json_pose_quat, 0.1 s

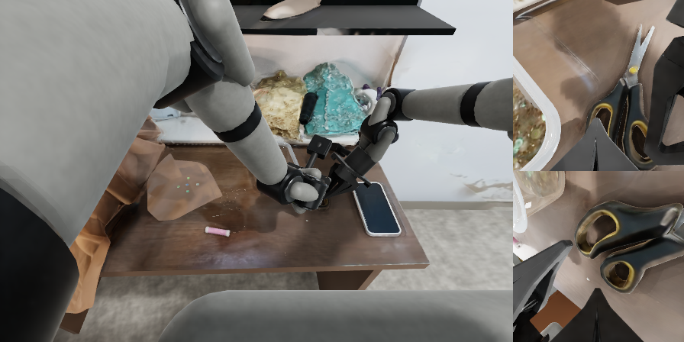R 450 -117 42, -27 60 -75, 3 -78 -63, 0. L 484 -82 45, 62 -37 -69, -53 -85 -2, 0. Base. Camera 62 58 527, 69 -1 -72, 0 -100 1
{"right": {"position": [0.450, -0.117, 0.042], "rotation": [0.329, -0.934, -0.061, 0.125], "gripper": 0.000}, "left": {"position": [0.484, -0.082, 0.045], "rotation": [0.101, 0.883, -0.256, 0.380], "gripper": 0.000}, "base": [0.000, 0.000, 0.000]}

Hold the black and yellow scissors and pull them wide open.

{"right": {"position": [0.451, -0.117, 0.042]}, "left": {"position": [0.484, -0.082, 0.044]}}
